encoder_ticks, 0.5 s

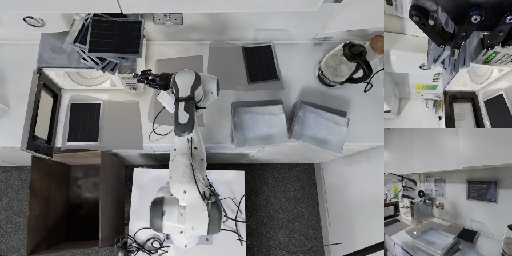R joints -1 -24 0 -139 79 108 -21, 464 216 335, 21 93 -31, -8 -30 -95, 33. Camera -14 3 1410, 25 -1 -97, 3 -100 2
2042,1778,2044,466,2947,3275,1806,33

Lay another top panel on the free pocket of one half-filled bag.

1942,1823,2024,580,3007,3233,1847,33
